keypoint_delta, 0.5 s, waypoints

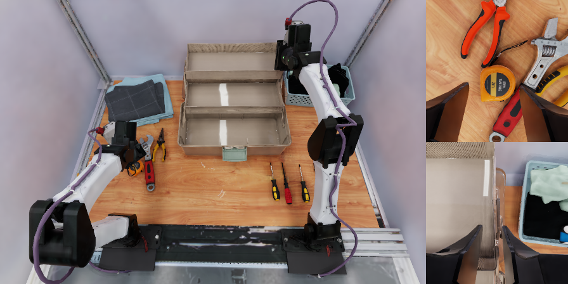R 254 626 714, 0 55 84, 100 0 0, 26. L -328 780 383, -41 78 47, 76 1 65, 66. Camera 854, -1 86 50, 100 2 0

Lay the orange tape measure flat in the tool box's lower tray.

R500499500495500501504500501 L502526505501494508496498500
